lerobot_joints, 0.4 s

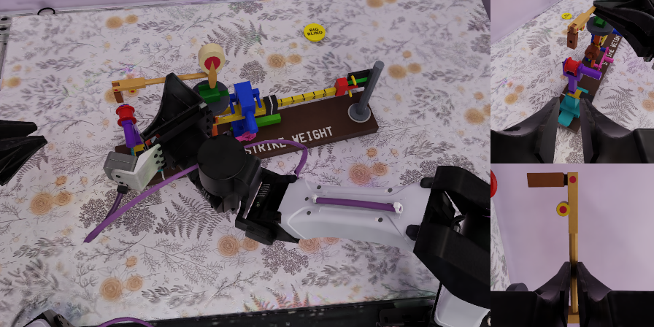R joints 62 105 64 44 27 -88, 340 105 263, 82 57 5, -1 -7 100, 8. L joints 34 73 67 -74 84 79, 267 291 279, 59 -80 -8, -81 -59 0, 20. Camera -47 19 813, 42 -2 -91, -7 -100 -1
{"right_j1.pos": 62.0, "right_j2.pos": 105.1, "right_j3.pos": 63.8, "right_j4.pos": 43.9, "right_j5.pos": 27.0, "right_j6.pos": -88.2, "right_grip.pos": 9, "left_j1.pos": 34.2, "left_j2.pos": 72.8, "left_j3.pos": 67.2, "left_j4.pos": -73.8, "left_j5.pos": 84.5, "left_j6.pos": 78.8, "left_grip.pos": 23}

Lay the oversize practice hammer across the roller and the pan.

{"right_j1.pos": 61.9, "right_j2.pos": 105.3, "right_j3.pos": 63.5, "right_j4.pos": 43.5, "right_j5.pos": 26.5, "right_j6.pos": -88.5, "right_grip.pos": 0, "left_j1.pos": 34.1, "left_j2.pos": 71.9, "left_j3.pos": 66.0, "left_j4.pos": -71.1, "left_j5.pos": 84.3, "left_j6.pos": 76.1, "left_grip.pos": 23}
